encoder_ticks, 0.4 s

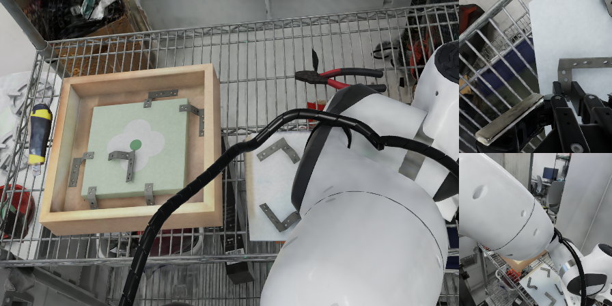R joints -33 61 4 -71 -4 134 6, 658 -370 43, 3 0 -100, 55 84 1, 15. Camera 295 -207 866, 44 17 -88, 6 -98 -16
1678,2740,2095,1239,1998,3573,2114,15

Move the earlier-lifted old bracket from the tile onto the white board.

1677,2780,2092,1292,1989,3545,2089,0
